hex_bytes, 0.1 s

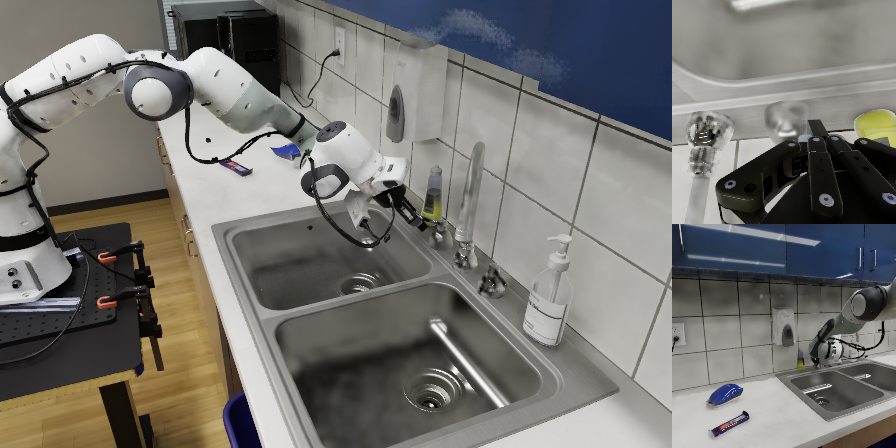R 207 649 1130, 64 75 14, -21 0 98, 1. Camera 701, 0 50 87, 100 0 0

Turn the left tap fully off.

7BF81E83E800800800FF7
